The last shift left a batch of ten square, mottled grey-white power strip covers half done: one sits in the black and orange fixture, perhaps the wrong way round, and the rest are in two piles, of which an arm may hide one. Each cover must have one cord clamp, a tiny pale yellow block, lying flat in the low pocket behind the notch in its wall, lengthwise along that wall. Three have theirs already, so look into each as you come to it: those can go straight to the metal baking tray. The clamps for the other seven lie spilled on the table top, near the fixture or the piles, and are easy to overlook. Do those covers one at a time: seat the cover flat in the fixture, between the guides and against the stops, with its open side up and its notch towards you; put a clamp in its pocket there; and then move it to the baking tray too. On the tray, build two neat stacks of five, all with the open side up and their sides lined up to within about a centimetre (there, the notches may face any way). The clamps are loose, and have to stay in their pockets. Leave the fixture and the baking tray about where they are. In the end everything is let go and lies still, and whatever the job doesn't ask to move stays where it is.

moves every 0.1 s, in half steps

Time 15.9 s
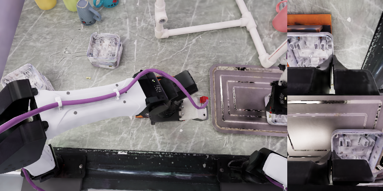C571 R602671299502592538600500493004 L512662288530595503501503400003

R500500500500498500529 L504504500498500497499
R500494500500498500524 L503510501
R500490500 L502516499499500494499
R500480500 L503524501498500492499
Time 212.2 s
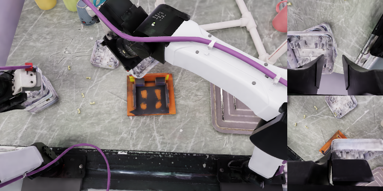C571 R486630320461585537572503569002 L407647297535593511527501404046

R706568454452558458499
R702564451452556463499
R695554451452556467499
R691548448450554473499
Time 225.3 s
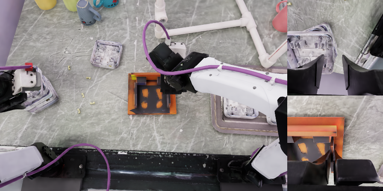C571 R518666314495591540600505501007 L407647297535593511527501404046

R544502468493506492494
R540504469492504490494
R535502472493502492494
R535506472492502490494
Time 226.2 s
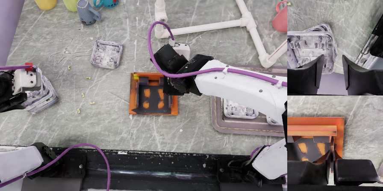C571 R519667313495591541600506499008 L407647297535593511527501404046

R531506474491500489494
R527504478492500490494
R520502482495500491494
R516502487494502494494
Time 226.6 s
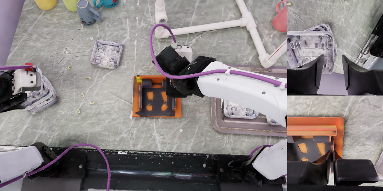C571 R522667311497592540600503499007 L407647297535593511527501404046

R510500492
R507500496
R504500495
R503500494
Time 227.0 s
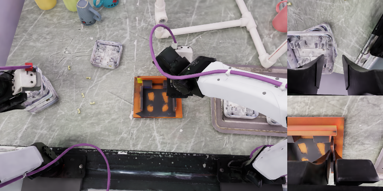C571 R523667311498592539600502499007 L407647297535593511527501404046

R503502496
R503500496
hold
hold
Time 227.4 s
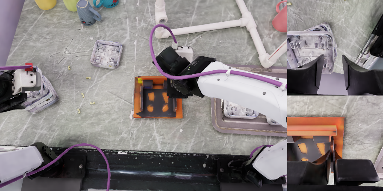C571 R523667311499592539600502498007 L407647297535593511527501404046

hold
hold
hold
hold
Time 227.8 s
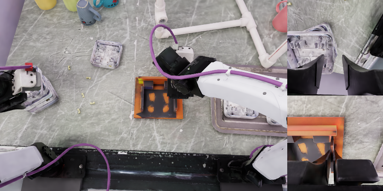C571 R523667310500592538600501498007 L407647297535593511527501404046

R497500502
R495500503
R495502503
R495500503501498502524
R495500503501498502524
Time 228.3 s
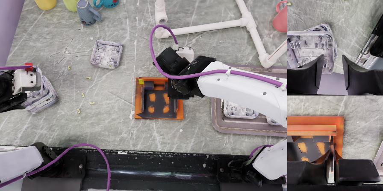C571 R525667308502594535600499498019 L407647297535593511527501404046

R492500507504498503521
R477496524510498510500
R475496525512498509500
R475496525512498509500
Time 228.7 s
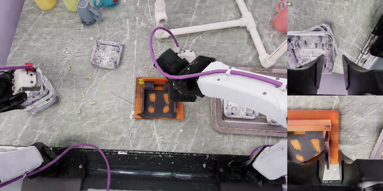C571 R526668307504594533600497498030 L407647297535593511527501404046

R475496525512498509500
R478490526512498509500
R482486521509498509500
R488472516507498505500
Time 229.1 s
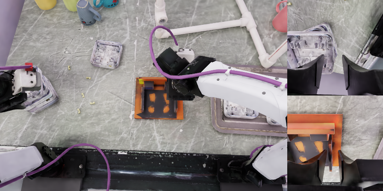C571 R525668308502594535600499498030 L407647297535593511527501404046

R491460512505498504500
R488438511505498504500
R488418511507498505500
R473408522510500506500
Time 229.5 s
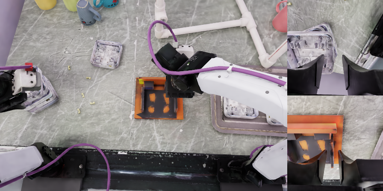C571 R524663310502593535600499498030 L407647297535593511527501404046

R460404527512500505500
R431418552518504504500
R410438569523508501500
R387476588525514495500
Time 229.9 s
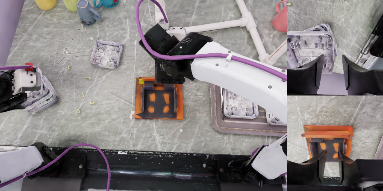C571 R512651318498590543600503498030 L407647297535593511527501404046

R376500599528518493500
R370506612531522494500
R367506615537524496500
R376504610537524496500
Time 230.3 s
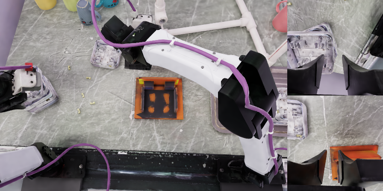C571 R489656335503585553600502492030 L407647297535593511527501404046

R386506603537522496500
R416510579531520499500
R440512561530518500500
R476508532520514498500
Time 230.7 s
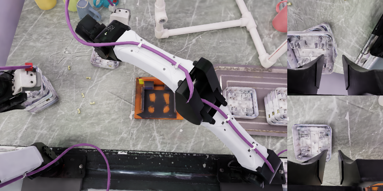C571 R474662348506577563599504485030 L407647297535593511527501404046

R488496520516512500500
R497484511513508499500
R496476509513506502500
R495476507513506502500
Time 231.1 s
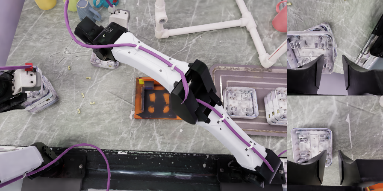C571 R474664349508576565599504483030 L407647297535593511527501404046

R494476506510504501500
R494476506511504503500
R493478504510504501500
R493480504508504502500
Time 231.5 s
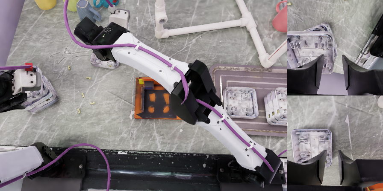C571 R473663350509574566598504482030 L407647297535593511527501404046

R492480502506502503500
R495486503
R501496502
R501496502
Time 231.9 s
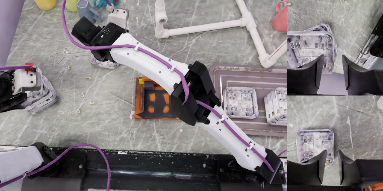C571 R472661350509573568598505482030 L407647297535593511527501404046

hold
R501500502
R501504502499500498500
R504512507
R508520510496498497500
R511540508493498492500
R513552507492498490500
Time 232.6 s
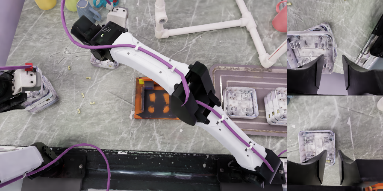C571 R472661351508572568598506482030 L407647297535593511527501404046

R508558502492496490500
R510556501492496490500
R508544502493496492500
R508542502493496492500
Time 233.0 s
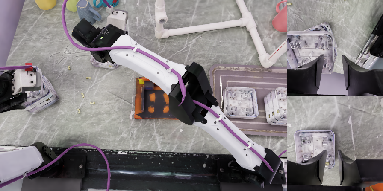C571 R472664351509573568598504482030 L407647297535593511527501404046

R510542501493496492500
R508536502494496494500
R506526503495496496500
R508524502495496496500
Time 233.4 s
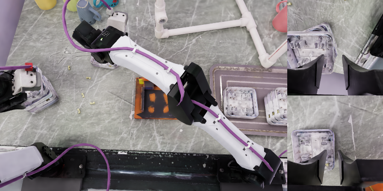C571 R472666351510573567598504482030 L407647297535593511527501404046

R508526502494496494500
R509524500494496494500
R506520499495498496500
R503516496
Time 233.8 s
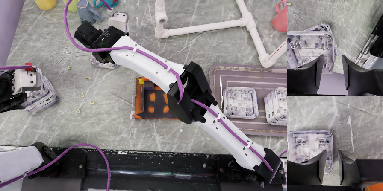C571 R473668351511573567598501483030 L407647297535593511527501404046

R500512496
R499510494
R497508495
R498504497
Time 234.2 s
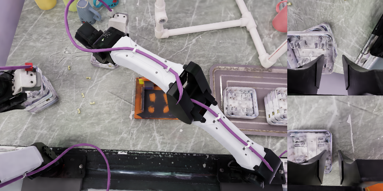C571 R473669351511574566599500483030 L407647297535593511527501404046

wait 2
R498496501
R498496501
R498496501
R498496501
R500496500
R500496500
R500496500
R498496501501500502470 L500500500500500500460
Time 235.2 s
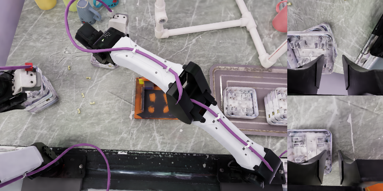C571 R473670351511575566599500483025 L407647297535593511527501404040

R498496501501500502470 L500500500500500500460
R498496501501500502482 L500500500500500500467
R502496499
R502494499
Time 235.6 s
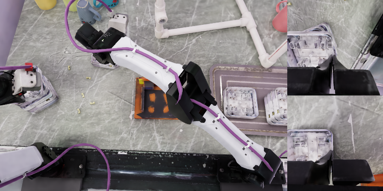C571 R473670351511574566599501483003 L407647297535593510527501404003

R502492499
R502484499
R502476499
R503462498501500502499 L500496500
R505446497502502503499 L500494500
R519422480501506502499 L500488500
R533398465500510500499 L500480500
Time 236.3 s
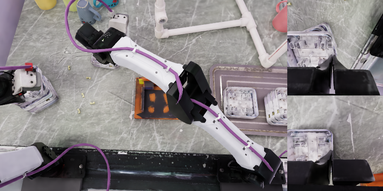C571 R474669350512575565598500482003 L408647297535593510527501404003

R565370441500520500499 L504466500
R589350430504528503499 L505454502500502500499
R610338414507536505499 L529446498498504501499
R617336410511542508499 L552442491
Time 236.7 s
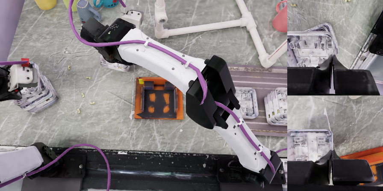C571 R487653339520577560596498471003 L409641298534593510525502403003

R626356407512548505499 L596448483498506501499
R639380404510550501499 L623450475498506501499
R658416410507556496499 L652464473499504503499
R674438414504558495499 L664484470496500500499
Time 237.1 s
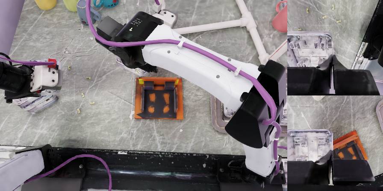C571 R506638325531577555587500451003 L430634296534594508512504401003

R685460422506562494499 L669512470494496501499
R690474426507564496499 L664530482495490503499
R696484432509568495499 L663538496500486504499
R693490431509566495499 L666540506504484503499
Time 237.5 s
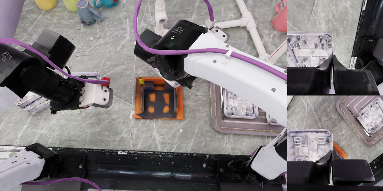C571 R534637313547577543568499427003 L457638288531595498500498400003

R688494430507564496499 L673544514506484503499
R685496429507564496499 L680544514509484500499
R684496427504562495499 L686540518512488498499
R680498425503562496499 L694526523516490491499
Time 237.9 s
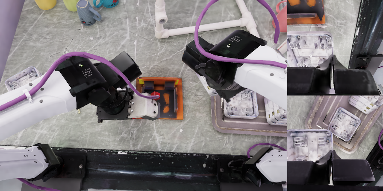C571 R562639303559576527540502408003 L481648284524597494497495400003

R680502420499560494499 L681520525516492489499
R676504418497558495499 L662522524516492487499
R665508422496550493499 L620522522514492488499
R652510431496542493499 L590522521512494489499
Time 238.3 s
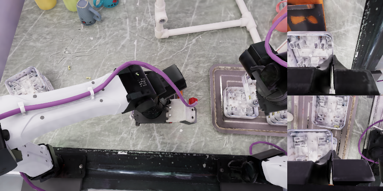C571 R590641290563577505504504400003 L502654284524597496496497400003

R618512453493528492499 L557518521512494489499
R594514468492516490499 L542514522510494490499
R558512488492502490499 L534508520510494490499
R533510498495494491499 L529508518509496491499
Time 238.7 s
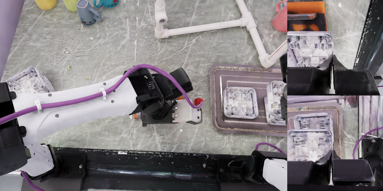C571 R603645284563577494489502401003 L506656285526597497498498400003

R518498504497492490499 L522506515510496492499
R515492503497494490499 L519504514508498493499
R513490499495496491499 L516504512509498495499
R514490497495498491499 L513504511507498496499
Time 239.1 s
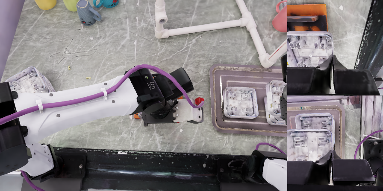C571 R603646285563577497491503400003 L507657285527596498498499400003

R513490495495498491499 L513504511507498496499
R513490495495498491499 L512504509505498497499
R510490494495498491499 L508504507
R507492496495498496499 L505502504
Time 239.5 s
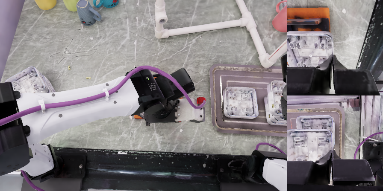C571 R605645285565576497492502400003 L508657286528596501499501400003

R504494495
R503496496
hold
hold
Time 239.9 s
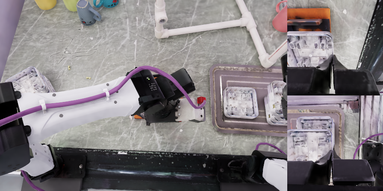C571 R605645285566575496493501400003 L509657287528596501499502400003

hold
hold
R499498503
R498496505
R498496505
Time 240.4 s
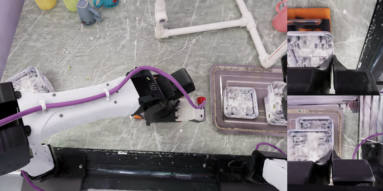C571 R605645285566575496493500400003 L509657287528596501499502400003

R498498505
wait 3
R504502500 L497502499
R511502499 L497504499
R526506497 L498508501501500497499
